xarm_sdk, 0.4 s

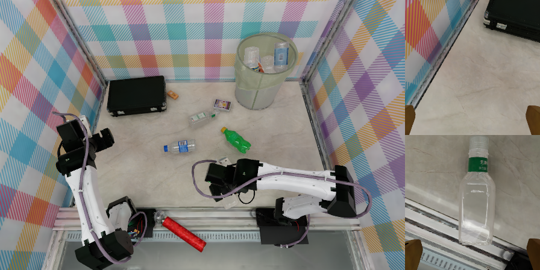R 87 -84 143, 19 10 -98, 44 -90 0, 87. L 235 415 253, 65 30 -70, 42 -91 0, 92. Camera -159 -1 970, 50 1 -87, 0 -100 -2
right.set_servo_cartesian([87.1, -83.8, 143.2, -179.9, -12.5, 25.9])
right.set_gripper_position(794)
left.set_servo_cartesian([235.0, 415.2, 252.7, 179.9, -45.2, 24.7])
left.set_gripper_position(837)

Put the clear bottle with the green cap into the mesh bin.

right.set_servo_cartesian([90.7, -82.3, 119.8, -179.6, -12.5, 25.4])
right.set_gripper_position(803)
left.set_servo_cartesian([234.9, 415.0, 252.8, 179.9, -45.2, 24.7])
left.set_gripper_position(842)
